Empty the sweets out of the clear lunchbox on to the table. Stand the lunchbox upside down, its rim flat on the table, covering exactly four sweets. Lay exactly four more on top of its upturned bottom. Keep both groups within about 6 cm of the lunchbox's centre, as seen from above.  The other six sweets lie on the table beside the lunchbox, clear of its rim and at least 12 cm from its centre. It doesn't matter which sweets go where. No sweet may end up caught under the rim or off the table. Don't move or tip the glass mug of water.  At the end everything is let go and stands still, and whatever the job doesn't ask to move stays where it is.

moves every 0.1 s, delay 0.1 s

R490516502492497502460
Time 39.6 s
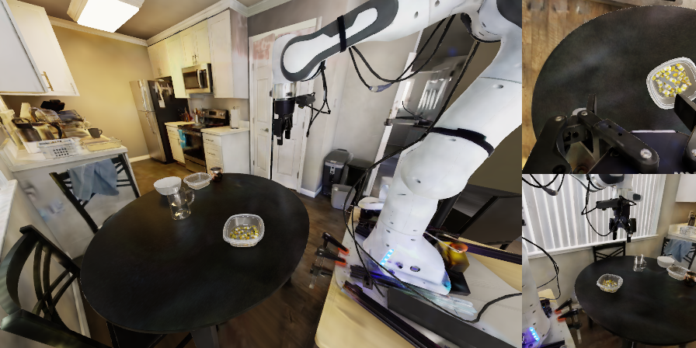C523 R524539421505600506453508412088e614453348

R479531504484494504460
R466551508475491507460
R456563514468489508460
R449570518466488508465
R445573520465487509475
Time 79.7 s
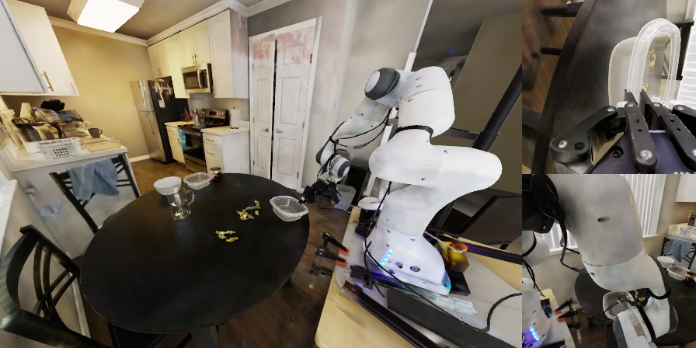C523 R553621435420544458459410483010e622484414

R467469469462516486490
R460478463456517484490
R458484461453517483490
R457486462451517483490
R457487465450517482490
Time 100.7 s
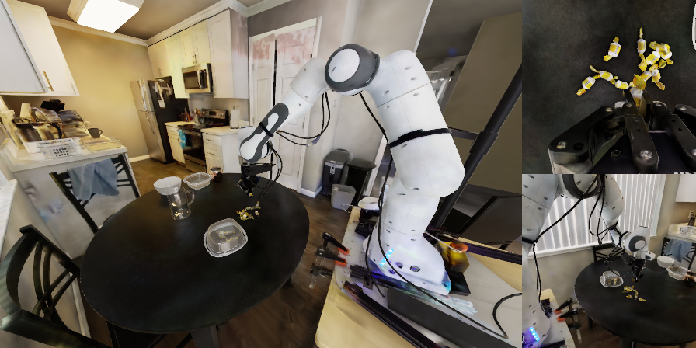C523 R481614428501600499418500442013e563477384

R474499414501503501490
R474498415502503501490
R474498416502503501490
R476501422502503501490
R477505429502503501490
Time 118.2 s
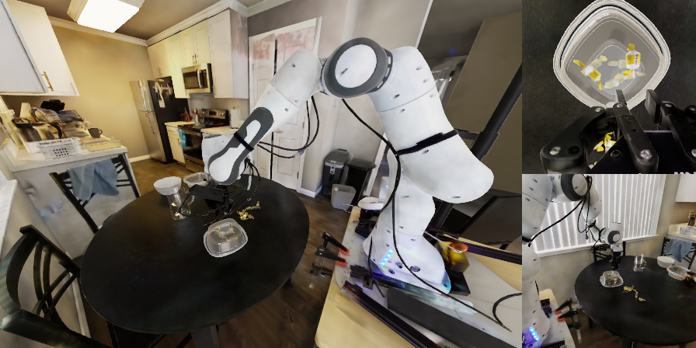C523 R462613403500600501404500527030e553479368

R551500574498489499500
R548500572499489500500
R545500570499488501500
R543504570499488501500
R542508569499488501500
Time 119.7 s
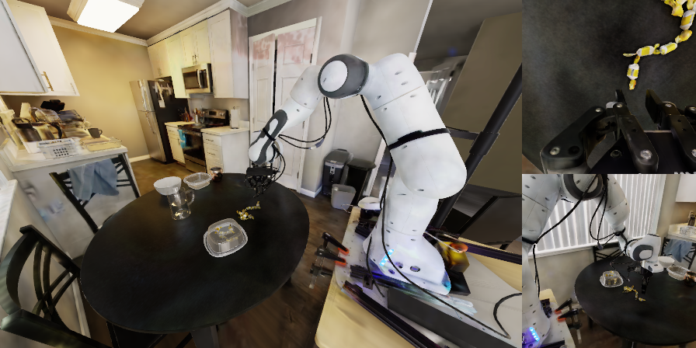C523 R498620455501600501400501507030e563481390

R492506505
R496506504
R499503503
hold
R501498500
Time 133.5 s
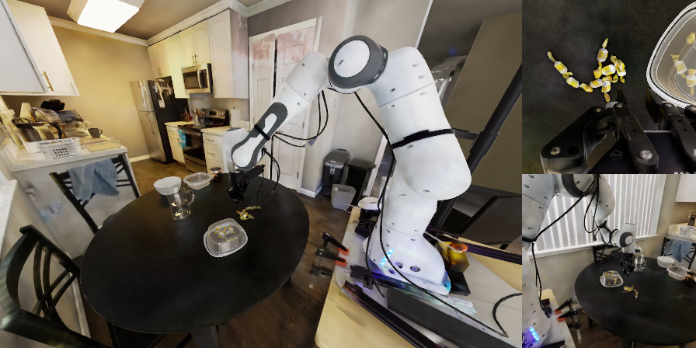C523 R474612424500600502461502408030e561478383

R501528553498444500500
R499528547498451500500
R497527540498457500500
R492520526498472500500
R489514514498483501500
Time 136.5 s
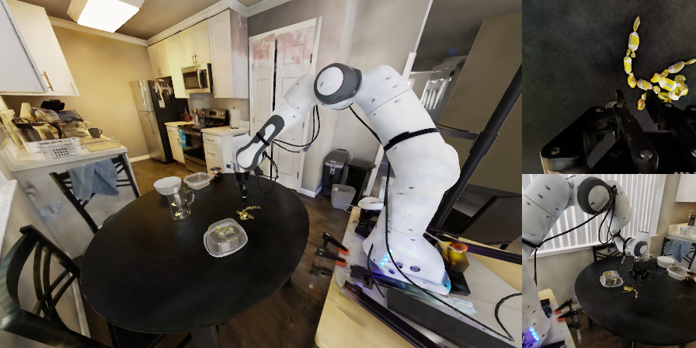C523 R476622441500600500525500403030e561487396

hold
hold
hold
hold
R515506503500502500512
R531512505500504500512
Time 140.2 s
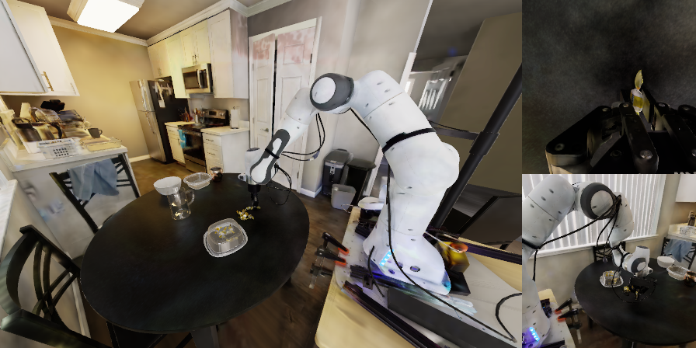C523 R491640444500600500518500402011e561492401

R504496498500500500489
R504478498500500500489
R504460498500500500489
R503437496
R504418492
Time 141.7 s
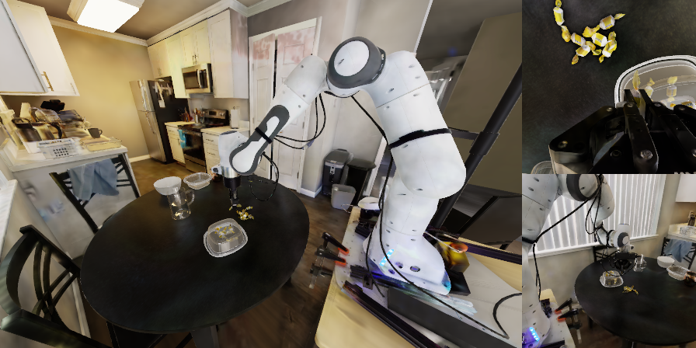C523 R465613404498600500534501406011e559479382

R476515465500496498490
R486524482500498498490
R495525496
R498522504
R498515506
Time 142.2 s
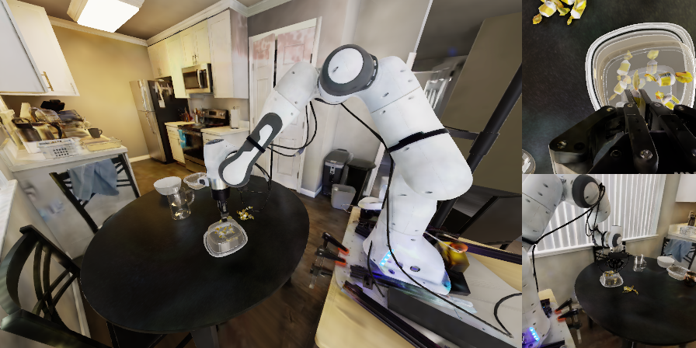C523 R459620394500600500537500407011e553483380

R497509505
R497503503
R497499503
R498498502
R498497502
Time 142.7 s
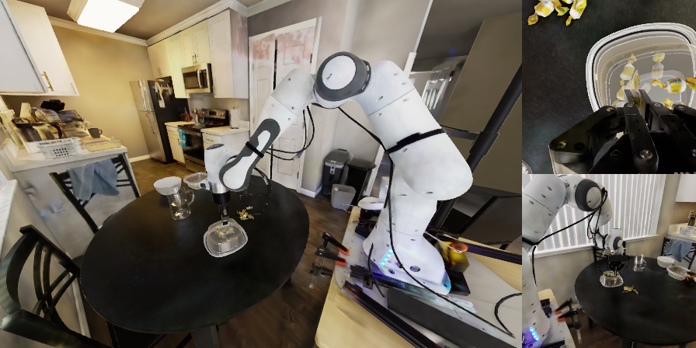C523 R459623395500600499537499407011e552486381

R498497502
R498497502
R499498502
hold
hold
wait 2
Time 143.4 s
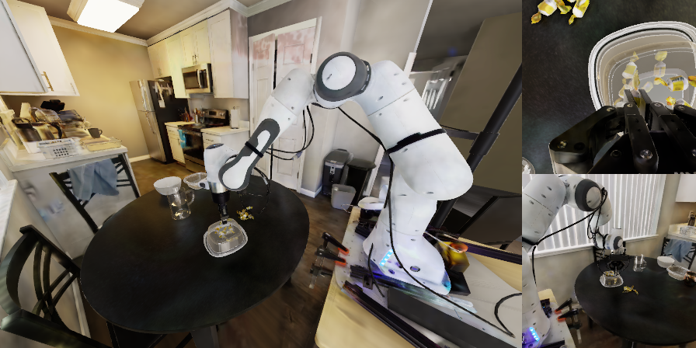C523 R459623395500600500537500407011e552486381

R501498500500500500519
R501498500500500500519
R500480499500500500518
R500462498500500500510
R498439491
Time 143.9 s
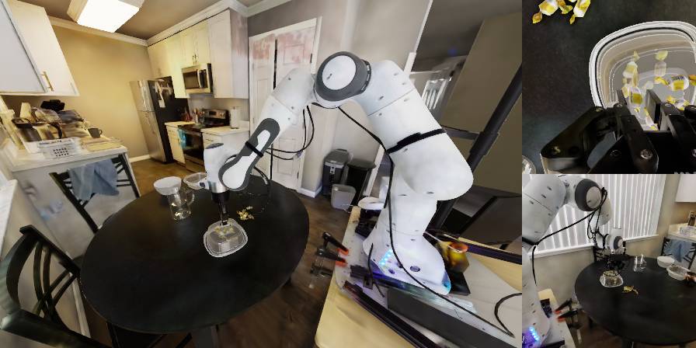C523 R458621396499600501537501407030e553484379

R497423481
R495417470
R495418464497500498500
R496431465497500498500
R497444469497500498500
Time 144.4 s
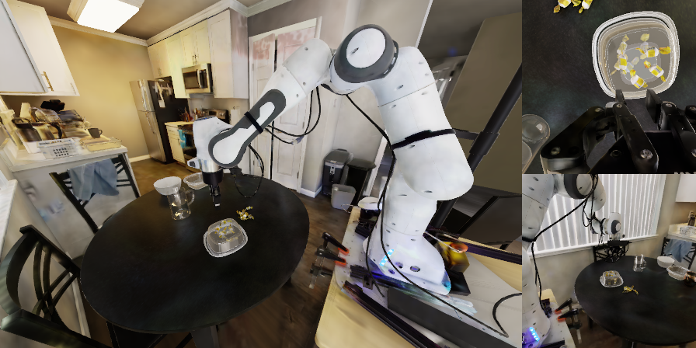C523 R453591387498600502538503408030e560474373

R501467479497500498500
R504484487497501498500
R505496492497501498500
R506501494496501498500
R506501494496500498500
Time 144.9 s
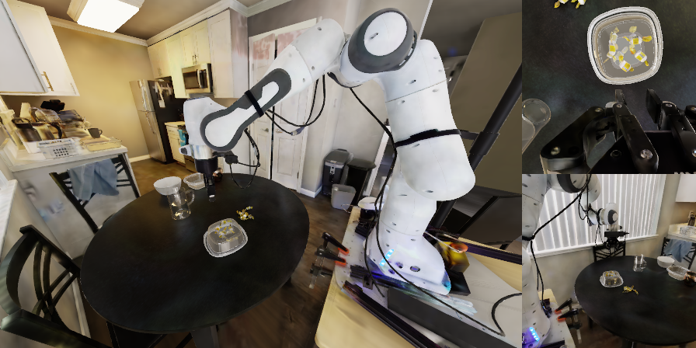C523 R452584384499600503538503407030e562471370

R505501494496500498500
R504500495497500498500
R503500497
R501499498
hold
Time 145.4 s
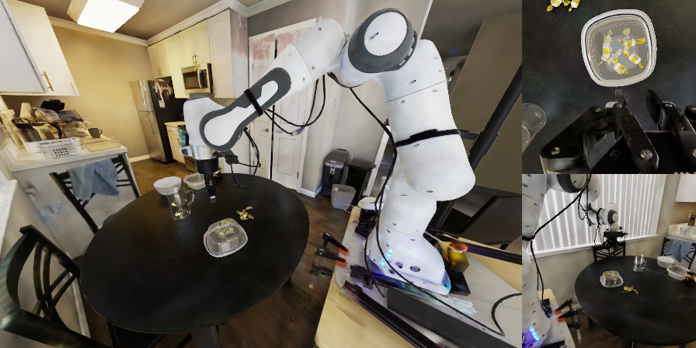C523 R453585383501600500536500407030e562471370

hold
hold
hold
hold
hold
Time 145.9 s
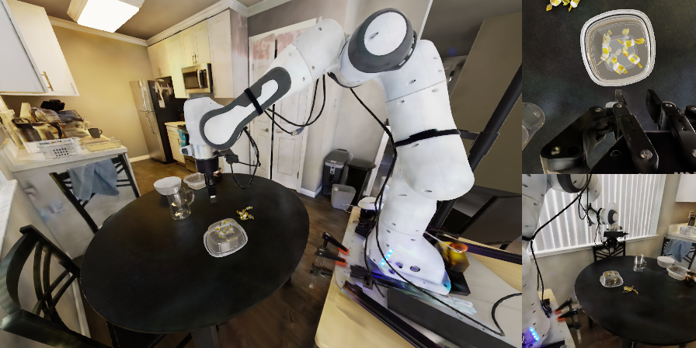C523 R453584383500600500537500407030e562471371

hold
hold
hold
hold
hold
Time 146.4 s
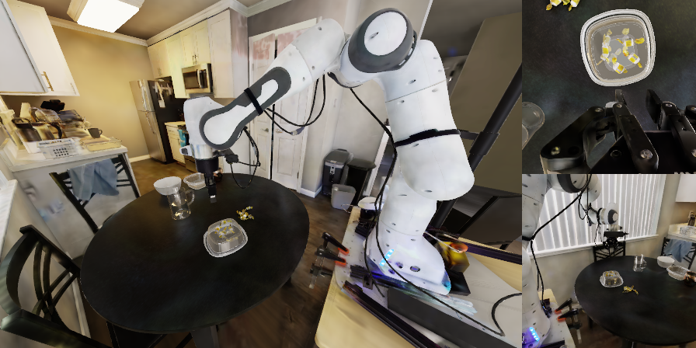C523 R453584383500600500537500407030e562471371

hold
hold
hold
hold
hold
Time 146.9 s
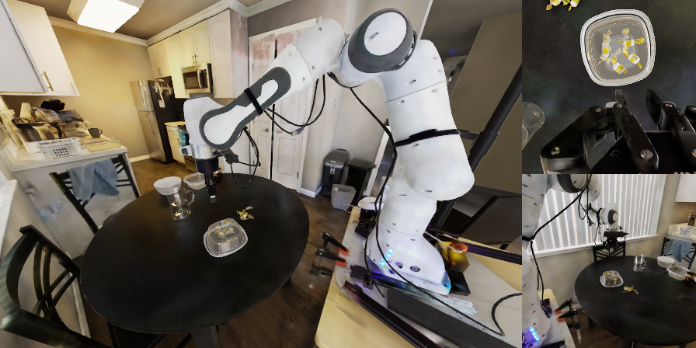C523 R453584383500600500537500407030e562471371

hold
hold
hold
hold
hold
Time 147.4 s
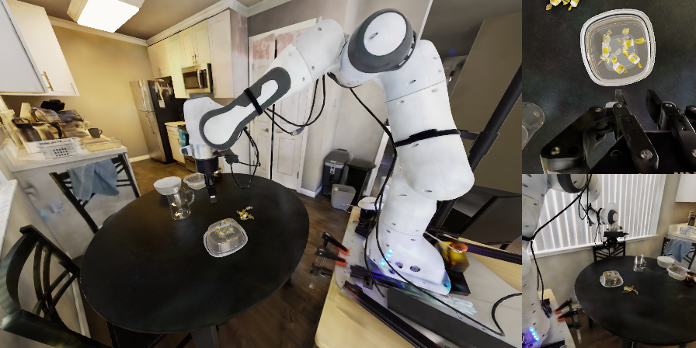C523 R453584383500600500537499407030e562471371

done
